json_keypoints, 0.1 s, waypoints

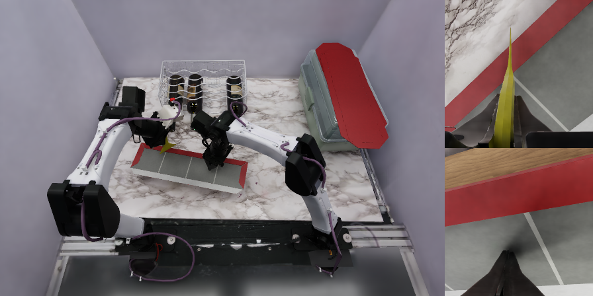R 245 77 82, 6 10 -99, -52 -85 -12, 0. L 313 248 159, 33 -43 -84, -83 -56 -5, 7. Camera -110 43 852, 49 -1 -87, -1 -100 0
{"right": {"points": [237.9, 64.5, 201.1, 249.9, 85.0, 83.0, 239.5, 68.1, 80.7]}, "left": {"points": [273.1, 299.1, 259.6, 301.9, 240.2, 158.1, 324.5, 255.4, 159.4]}}

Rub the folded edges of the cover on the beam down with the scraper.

{"right": {"points": [237.1, 65.9, 190.8, 248.2, 83.3, 72.2, 237.8, 66.3, 70.4]}, "left": {"points": [269.4, 303.0, 280.2, 300.9, 243.6, 180.3, 317.7, 254.4, 181.2]}}
